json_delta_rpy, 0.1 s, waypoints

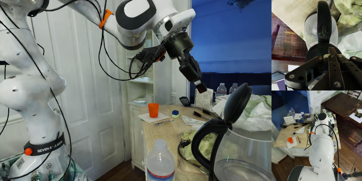R 300 -467 299, 10 -47 -88, 98 19 2, 0. Camera -124 -618 384, 70 69 -20, 70 -72 -4

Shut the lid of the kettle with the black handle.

{"arm": {"position": {"x": 5.4, "y": -20.0, "z": 6.7}, "rotation": {"roll": -1.6, "pitch": 0.7, "yaw": 0.6}}}
